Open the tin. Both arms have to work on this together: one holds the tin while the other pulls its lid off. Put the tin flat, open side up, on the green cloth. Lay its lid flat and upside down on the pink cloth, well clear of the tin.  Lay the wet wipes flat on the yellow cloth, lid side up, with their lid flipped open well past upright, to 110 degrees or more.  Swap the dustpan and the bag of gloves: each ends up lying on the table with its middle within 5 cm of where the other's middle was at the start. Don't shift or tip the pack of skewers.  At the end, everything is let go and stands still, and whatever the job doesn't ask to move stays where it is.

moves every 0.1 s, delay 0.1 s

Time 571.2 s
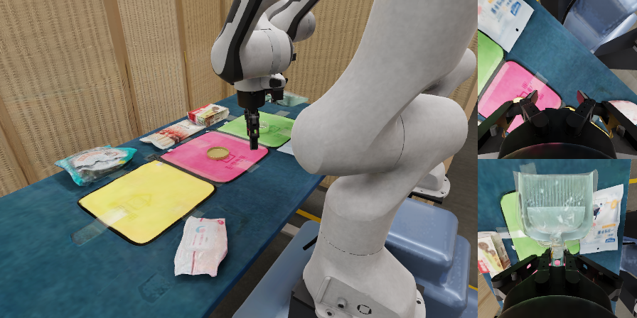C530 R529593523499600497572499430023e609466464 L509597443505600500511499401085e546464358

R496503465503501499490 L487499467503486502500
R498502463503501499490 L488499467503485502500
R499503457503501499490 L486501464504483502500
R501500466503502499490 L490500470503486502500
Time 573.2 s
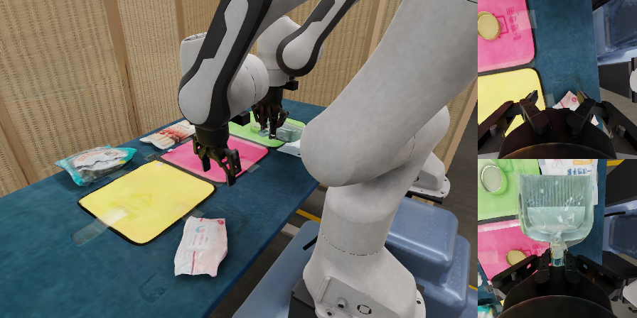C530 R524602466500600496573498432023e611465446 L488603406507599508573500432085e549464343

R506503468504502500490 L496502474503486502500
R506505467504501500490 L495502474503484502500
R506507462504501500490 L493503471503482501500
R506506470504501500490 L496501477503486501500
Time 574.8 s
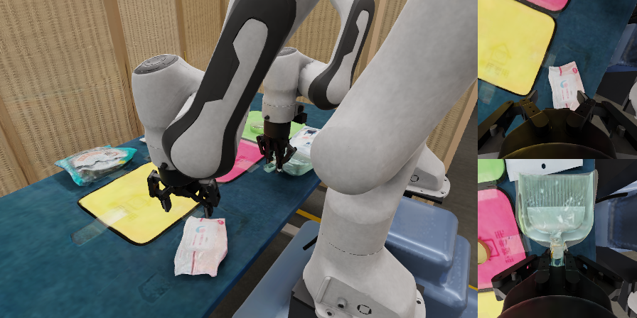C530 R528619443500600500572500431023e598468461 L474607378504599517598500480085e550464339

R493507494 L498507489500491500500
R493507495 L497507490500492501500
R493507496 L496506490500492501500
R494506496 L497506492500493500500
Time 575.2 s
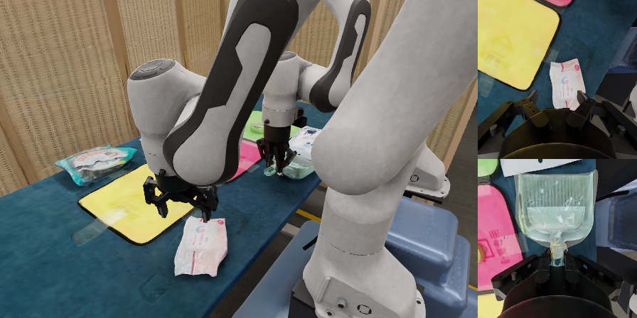C530 R528621442500600500572500431023e596469464 L472607375503598517599500486085e549464339

R494504497 L499505494500494500500
R494503497 L500505497500496500500
R493501498 L501505498499497500500
R493500498 L501504499
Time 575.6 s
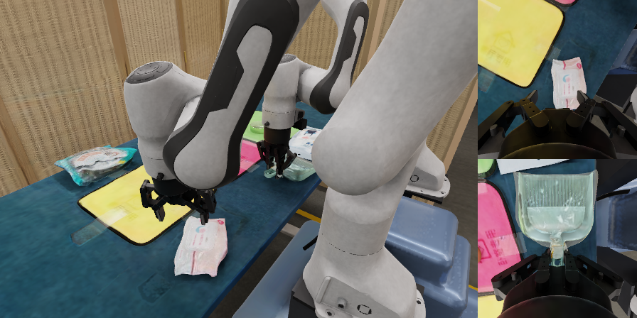C530 R528622442501600499572499431023e594470465 L472608374503598518599499488085e549464339

R493500498 L501504499
R493500499 L501504499
R494501499 L501503500
R496501499 L502502500
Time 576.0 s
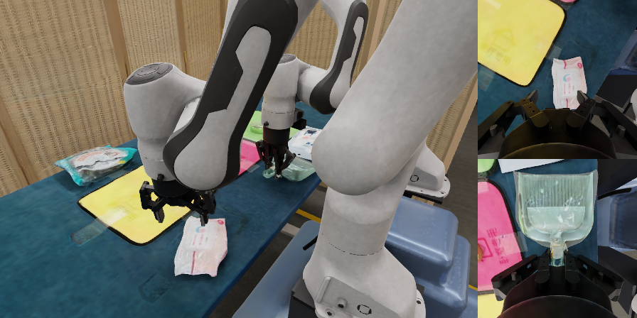C530 R526621442499600500572500431023e594470465 L471608373502598517600499490085e548464340

L502501501
L503501502
L503500502
R502499502 L502500502
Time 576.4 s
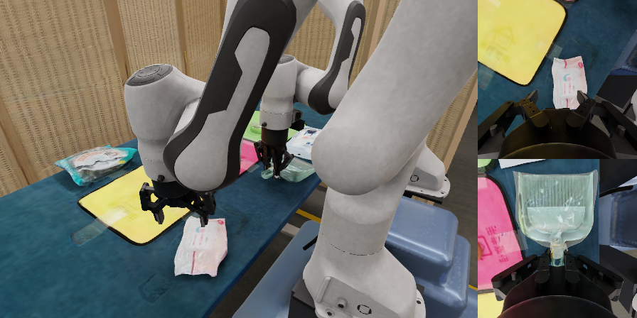C530 R526622441500600499572500431023e593471466 L472609373502599517600499491085e548464340

R502499502
R501499501
hold
hold
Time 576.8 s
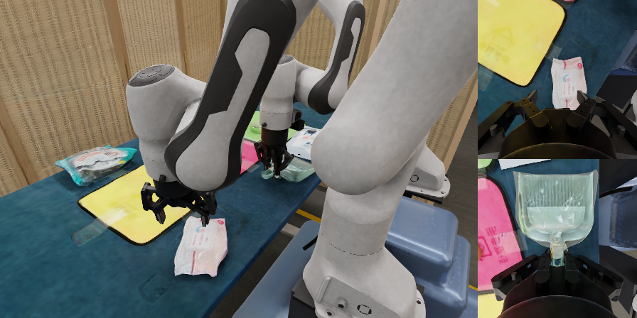C530 R526622441500600500572500431023e593471466 L472609374502599517600499491085e547464340

hold
hold
hold
hold
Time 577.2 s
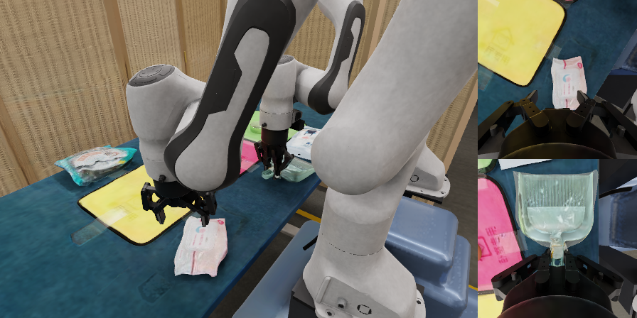C530 R526622441500600500572500431023e593471466 L472609373502599517600499490085e547464340

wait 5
R500499501500500500538 L503501500497500501500
R500499501500500500538 L506502501493500501500
R500499501500500500538 L509504501490500502500
R500499501500500500527 L510505502488500502500
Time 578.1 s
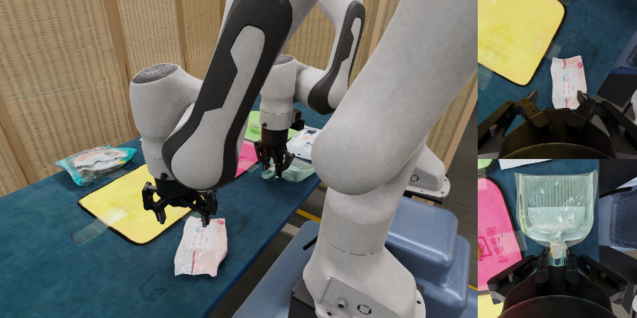C530 R526622441500600500572500431044e593471466 L473609374501599512600500490085e548464341

R501499501500500500516 L510507500488499501500
R501499500500500500505 L510508499487499501500
R501485500 L509509497487499501500
R501470501 L509510496487500500500
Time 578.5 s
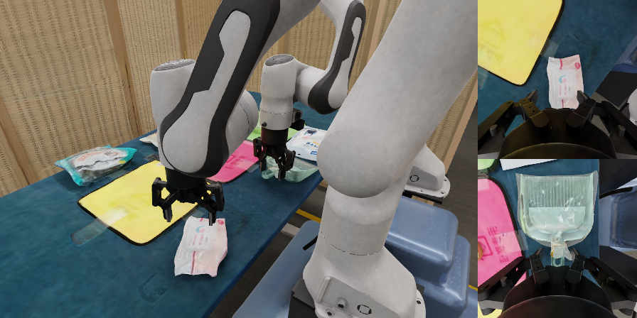C530 R526621441500600500572500431060e595470464 L476610375498600500600502491085e549464344

R501469503 L507509495490500499500
R505464517503498501500 L506510495490500498500
R510464528505498501500 L506511494489500498500
R511468531505497502500e552494420 L505511494489499498500
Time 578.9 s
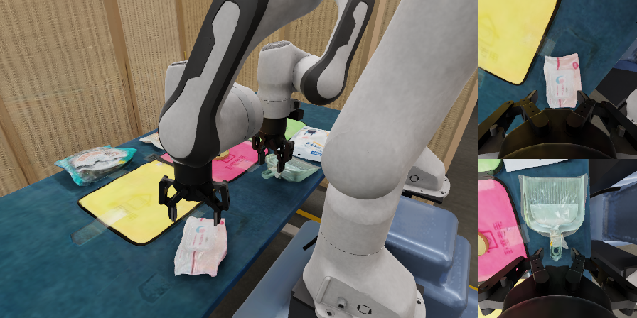C530 R525612440502600495572495430060e604467453 L478611376496600492600503491085e550463347

R511468540505496503508 L505512495489499498500
R511470544505496503508 L504513496490500498500
R512472546503496502507 L503513496490500498500
R511482536501497502500 L501511496491500497500
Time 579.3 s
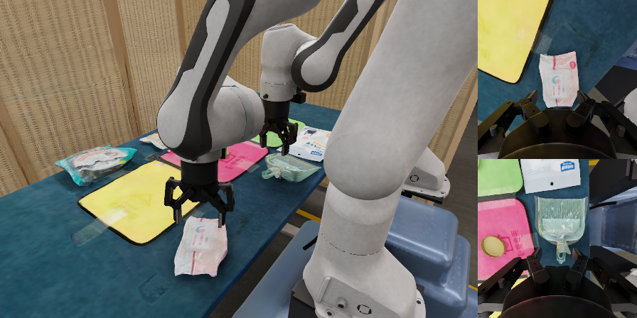C530 R528602451501600500575499433068e615466437 L480613376496599484600503491085e549463349

R511484535499497502506 L499512496492500497500
R513484535499497501506 L497512496493500498500
R514482539498496501505 L496513496494500498500
R512485531499497501500 L496512496495499498500
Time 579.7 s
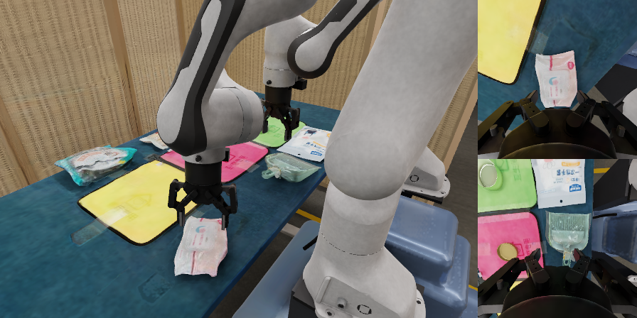C530 R530597461501600501577500436074e621466433 L482615375496598480600503491085e547463351

R512483532499497502505 L496513497496500497500
R513483533499497501505 L495513497496500498500
R514482536499496501505 L494514498497500498500
R513485532499497501500 L494513499497500498500
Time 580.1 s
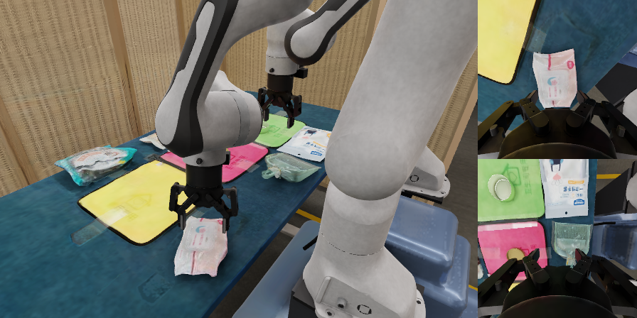C530 R532591471501600500578500438079e624466431 L482616375496597478600502491085e544464353

R511486530500497501506 L494513500
R511489528500497500506 L494513500
R510490526500497500505 L495512500
R509492525 L495512500
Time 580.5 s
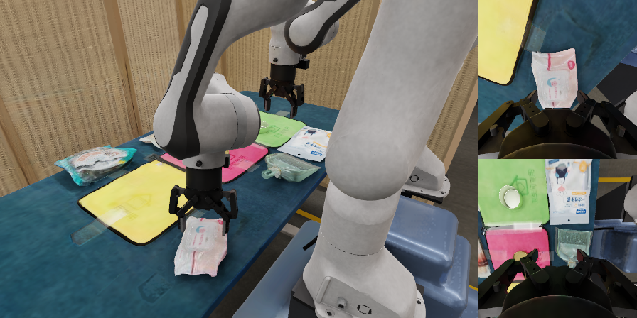C530 R534587477500600500579500439085e626467430 L482618374497597477600501491085e542464354

R508493523 L495511500
R507494520 L495510500
R506494519500497499500 L494509501
R505494518500497499500 L494509501
